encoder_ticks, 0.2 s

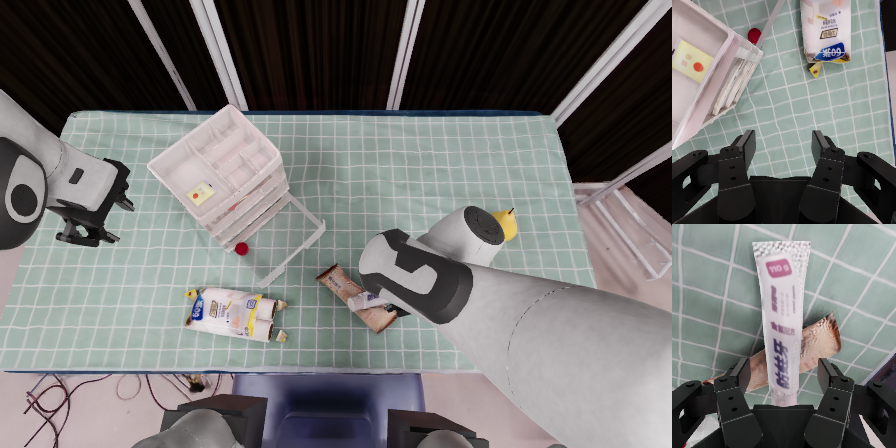R joints 44 0 -26 -158 40 149 2, 334 -107 84, -14 31 -94, -91 -41 0, 60. L joints 4 -25 15 -146 7 122 68, 380 383 286, 0 0 -100, -98 17 0, 50. Camera 178 -7 869, 36 2 -93, 8 -100 1
2549,2045,1748,248,2508,3743,2069,60,2089,1764,2224,384,2131,3436,2827,50

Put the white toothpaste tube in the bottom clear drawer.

2564,2089,1759,257,2593,3760,2007,60,2089,1764,2224,384,2131,3436,2827,50
